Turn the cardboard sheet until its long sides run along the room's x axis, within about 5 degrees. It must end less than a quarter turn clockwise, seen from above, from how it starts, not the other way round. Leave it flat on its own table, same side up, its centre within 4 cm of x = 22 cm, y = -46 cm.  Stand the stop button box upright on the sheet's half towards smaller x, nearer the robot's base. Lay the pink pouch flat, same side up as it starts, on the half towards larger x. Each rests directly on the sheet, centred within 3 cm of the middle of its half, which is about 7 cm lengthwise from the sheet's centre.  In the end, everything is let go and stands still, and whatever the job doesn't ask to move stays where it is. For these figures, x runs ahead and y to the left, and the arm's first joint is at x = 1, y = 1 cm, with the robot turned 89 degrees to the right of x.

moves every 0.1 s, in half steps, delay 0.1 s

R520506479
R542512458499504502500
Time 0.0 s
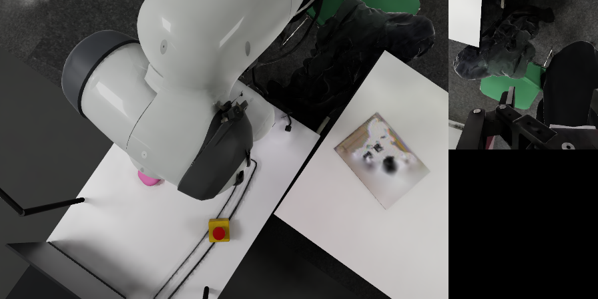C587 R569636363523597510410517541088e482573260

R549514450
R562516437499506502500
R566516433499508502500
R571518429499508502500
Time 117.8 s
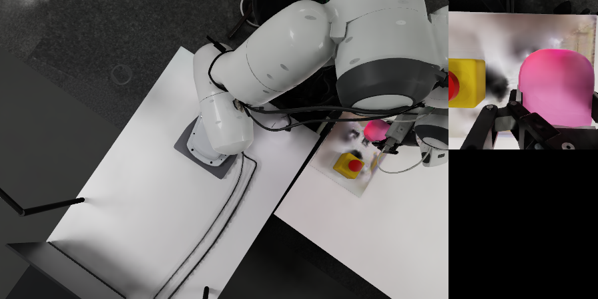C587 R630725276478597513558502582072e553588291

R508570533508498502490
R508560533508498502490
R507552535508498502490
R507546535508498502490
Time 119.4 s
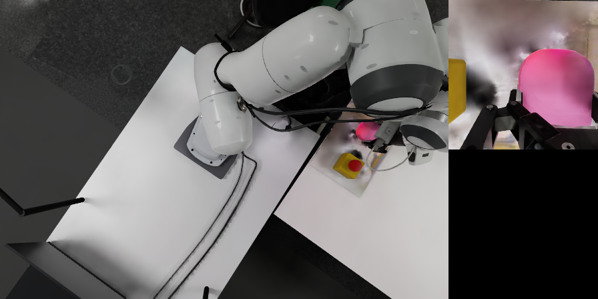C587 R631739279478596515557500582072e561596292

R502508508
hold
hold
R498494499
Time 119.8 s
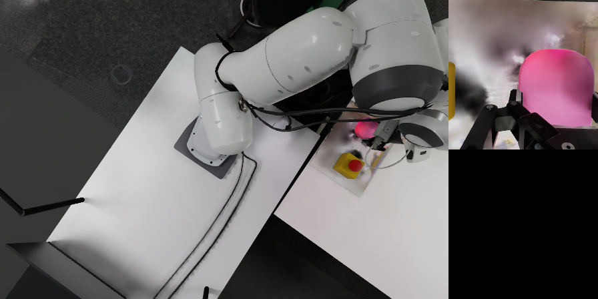C587 R631741281477596516557500582072e562597293

R497494498
R496496500
R496496500
R496496500
R496496500
R496496500
R496496500
R496496500
R495496501
R496496502
R496496502499500502517
R496496502499500502517
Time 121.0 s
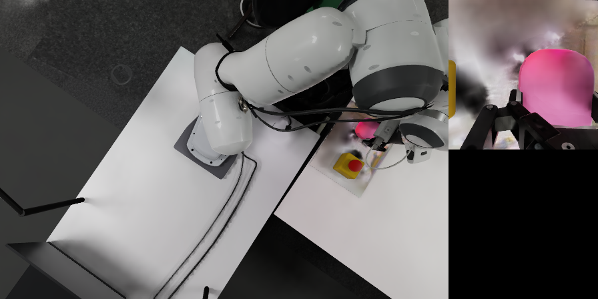C587 R631741280478596516557500582072e562597293

R495496501499500502517
R496498500500500500511
hold
R496502500
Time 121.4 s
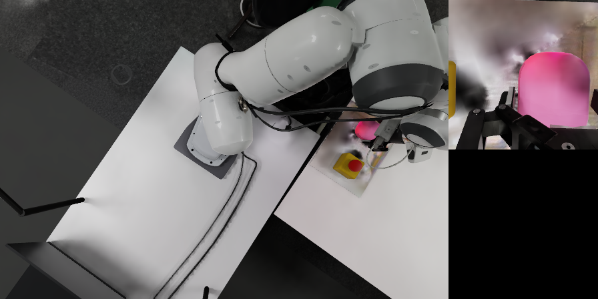C587 R631740280477596516557500582089e561597293

R496502500
hold
hold
hold
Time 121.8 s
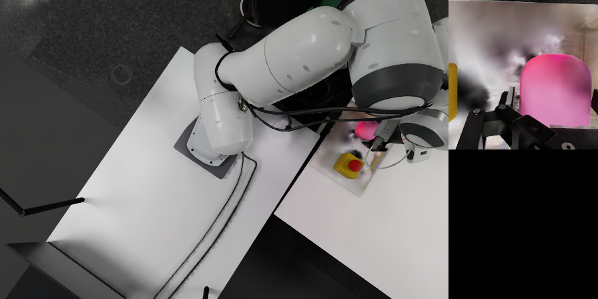C587 R630740280477596516557500582089e561597293

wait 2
R503476499
R503452499
R501418498
R497392498
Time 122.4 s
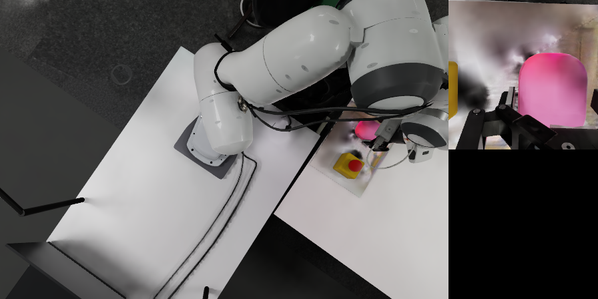C587 R632736281478596516557499582089e559594292

R491372495495500497500
R488364493489500491500
R481362489483502485500
R474362489481502481500
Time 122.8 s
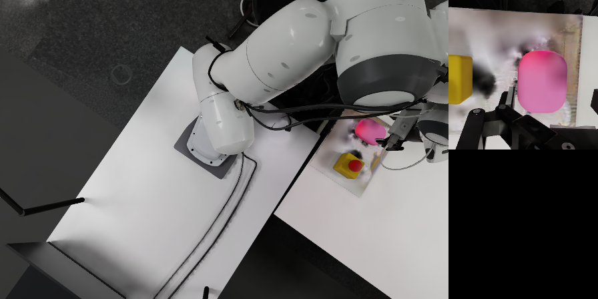C587 R633717279483598513556499583089e548585291

R473366483481502477500
R473368479481502474500
R474382477482502475500
R477392477486502477500
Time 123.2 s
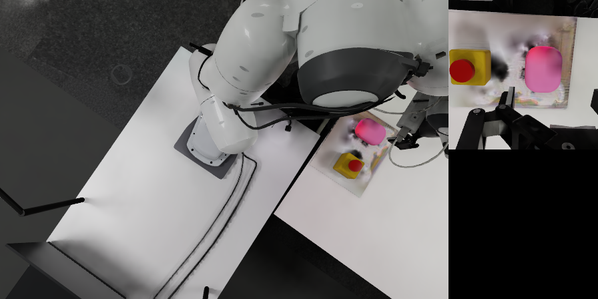C587 R630698277493600504556500583089e533575289

R484428483490502485500
R492462490493502489500
R500488493494502494500
R506502494493502496500
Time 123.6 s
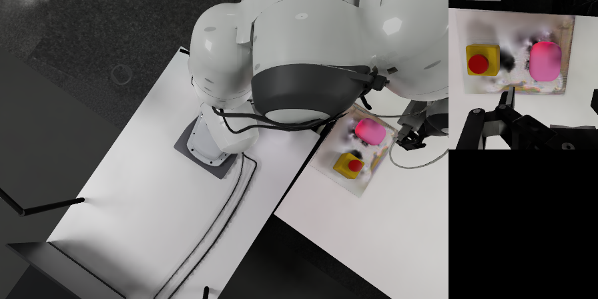C587 R627688276499600503556499583089e522571285

R511504493495502497500
R514502492495502497500
R512500491
R510500492
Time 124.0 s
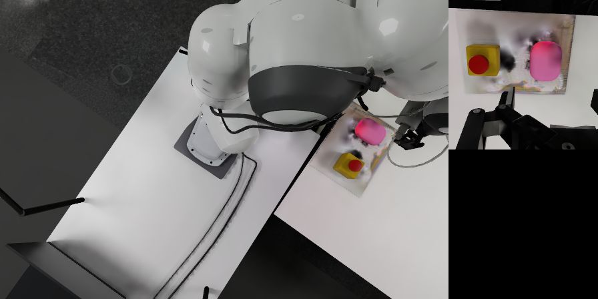C587 R627689275500600501557499582089e521571285

R508502495
R507502497
R505502499
R505502499
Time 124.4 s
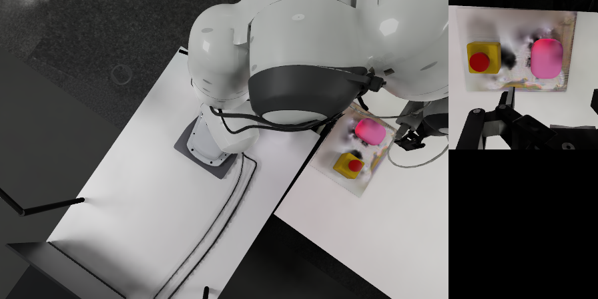C587 R627689275500600501557499582089e521571285

R505500499
R505498499
R504498500
hold
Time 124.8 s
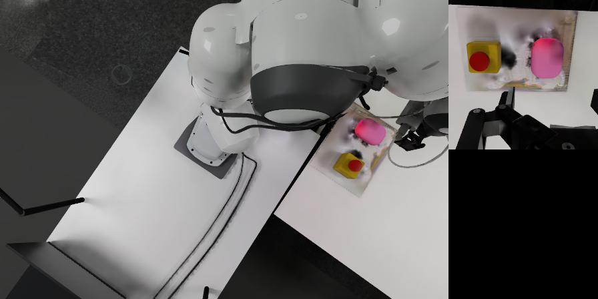C587 R628689275500600500557500582089e522571285

hold
hold
hold
hold
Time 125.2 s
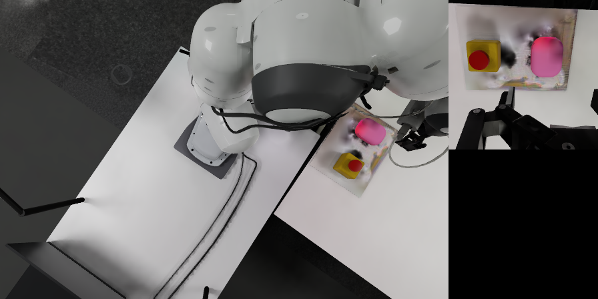C587 R628689275500600500557500582089e522571285

hold
hold
hold
hold
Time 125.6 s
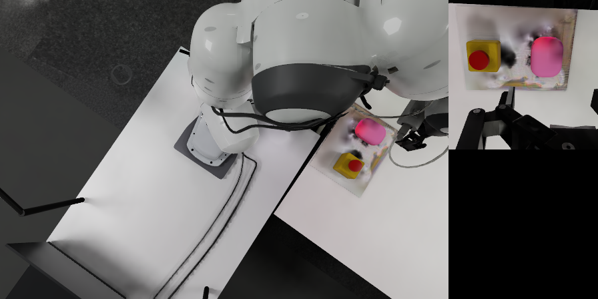C587 R628689275500600500557500582089e522571285

hold
hold
hold
hold
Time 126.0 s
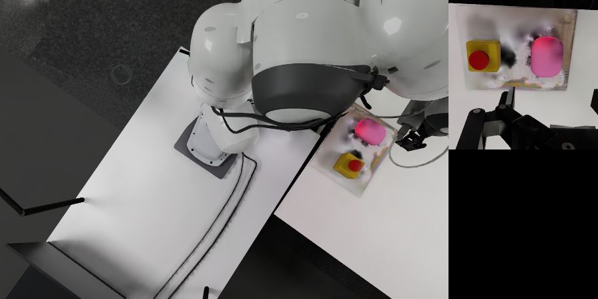C587 R628689275500600500557500582089e522571285

hold
hold
hold
hold
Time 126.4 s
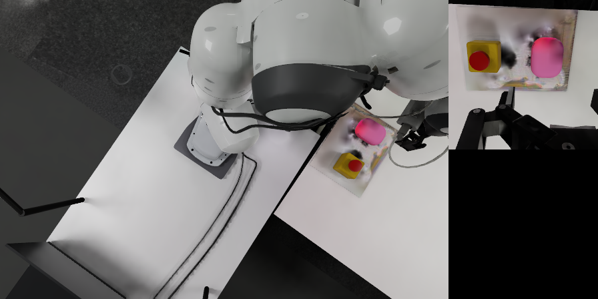C587 R628689275500600500557500582089e522571285

done
